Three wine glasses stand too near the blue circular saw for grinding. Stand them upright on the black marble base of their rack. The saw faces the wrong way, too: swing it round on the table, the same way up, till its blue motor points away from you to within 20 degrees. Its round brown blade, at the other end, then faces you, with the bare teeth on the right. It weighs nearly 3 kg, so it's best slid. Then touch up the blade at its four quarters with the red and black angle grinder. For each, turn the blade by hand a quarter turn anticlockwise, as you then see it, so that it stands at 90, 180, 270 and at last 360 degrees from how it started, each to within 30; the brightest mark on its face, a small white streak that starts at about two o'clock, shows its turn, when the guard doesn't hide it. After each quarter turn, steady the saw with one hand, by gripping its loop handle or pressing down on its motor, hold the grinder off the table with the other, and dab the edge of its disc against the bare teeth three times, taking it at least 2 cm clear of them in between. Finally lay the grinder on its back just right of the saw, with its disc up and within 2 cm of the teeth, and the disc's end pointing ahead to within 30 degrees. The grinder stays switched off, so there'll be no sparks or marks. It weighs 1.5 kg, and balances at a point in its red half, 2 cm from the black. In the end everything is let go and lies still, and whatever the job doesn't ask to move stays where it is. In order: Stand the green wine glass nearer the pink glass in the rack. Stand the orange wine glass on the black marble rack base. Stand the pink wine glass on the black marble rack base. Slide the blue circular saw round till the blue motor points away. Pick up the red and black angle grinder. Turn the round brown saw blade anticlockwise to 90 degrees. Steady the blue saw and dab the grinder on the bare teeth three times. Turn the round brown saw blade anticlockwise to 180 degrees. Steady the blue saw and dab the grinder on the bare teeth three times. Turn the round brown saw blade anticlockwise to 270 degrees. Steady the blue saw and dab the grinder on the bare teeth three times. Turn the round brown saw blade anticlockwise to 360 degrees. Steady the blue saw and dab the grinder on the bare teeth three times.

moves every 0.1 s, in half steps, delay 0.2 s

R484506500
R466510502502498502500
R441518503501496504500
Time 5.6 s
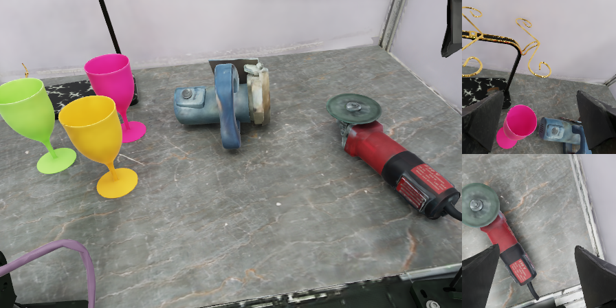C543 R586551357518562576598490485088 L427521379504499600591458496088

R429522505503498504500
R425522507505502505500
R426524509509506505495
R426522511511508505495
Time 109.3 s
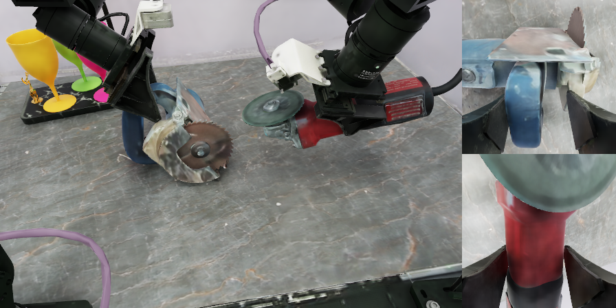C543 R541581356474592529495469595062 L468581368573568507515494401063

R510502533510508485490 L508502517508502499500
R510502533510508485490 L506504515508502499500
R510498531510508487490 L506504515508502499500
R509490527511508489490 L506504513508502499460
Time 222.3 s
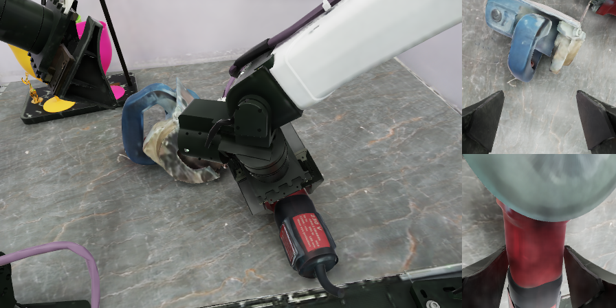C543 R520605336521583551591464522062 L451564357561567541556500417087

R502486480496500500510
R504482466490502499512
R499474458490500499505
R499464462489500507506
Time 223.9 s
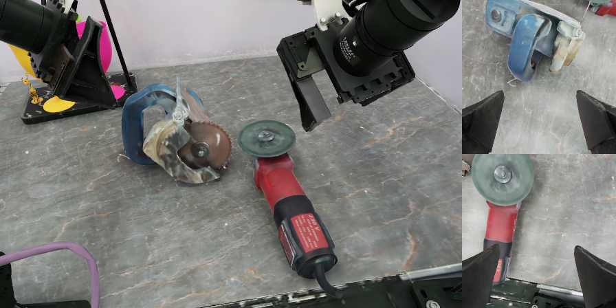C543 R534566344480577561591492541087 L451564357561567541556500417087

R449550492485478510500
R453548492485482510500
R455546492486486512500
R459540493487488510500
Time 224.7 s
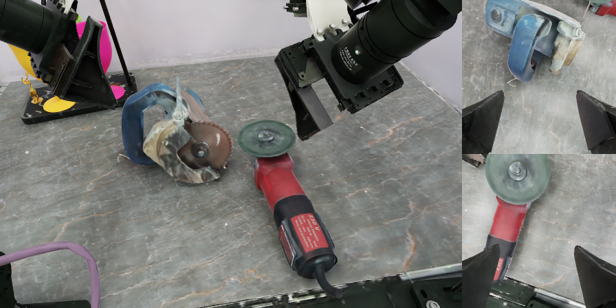C543 R530571344470579554585497552087 L451564357561567541556500417087

hold
hold
R506500501
R506500501
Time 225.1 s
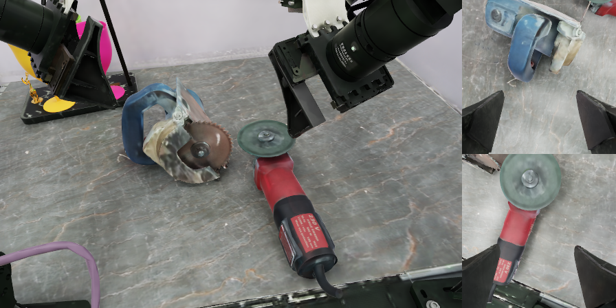C543 R527570344465577553584502554087 L451564357561567541556500417087

R506500501
R504500499
R504500499
R504500499
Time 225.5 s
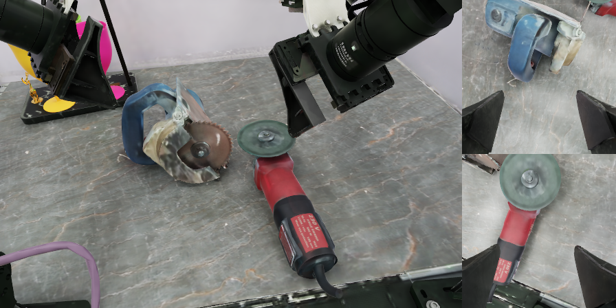C543 R527570344465577553584502554087 L451564357561567541556500417087

R504500499
R504500499
R504500499
R504500499
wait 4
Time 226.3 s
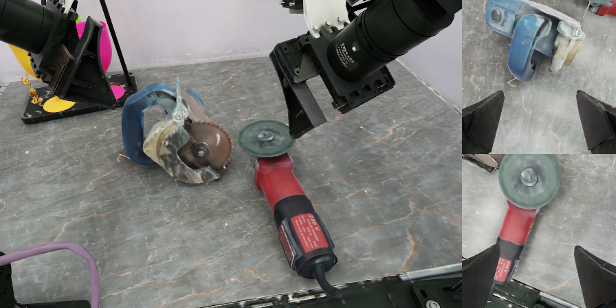C543 R528570343465578552584501554087 L451564357561567541556500417087

hold
hold
hold
hold
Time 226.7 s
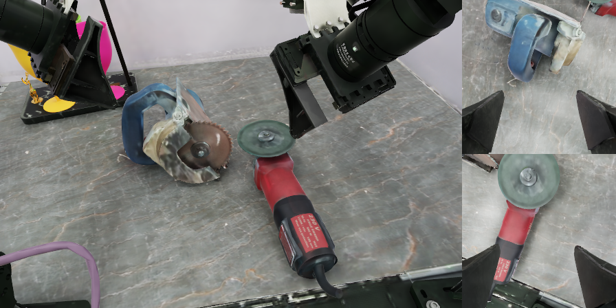C543 R528570343465578553584501554087 L451564357561567541556500417087

hold
hold
hold
hold
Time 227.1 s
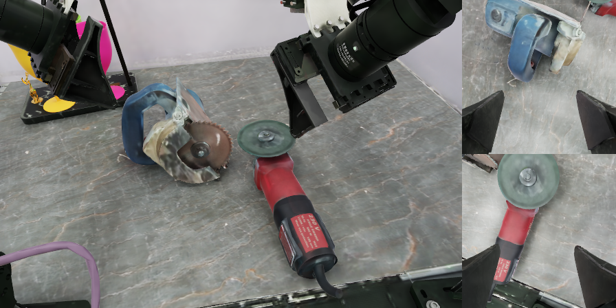C543 R528570344465577553584501553087 L451564357561567541556500417087

hold
hold
hold
hold
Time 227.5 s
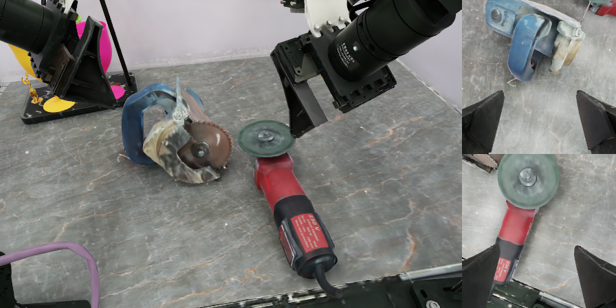C543 R528570344465577553585501553087 L451564357561567541556500417087

done
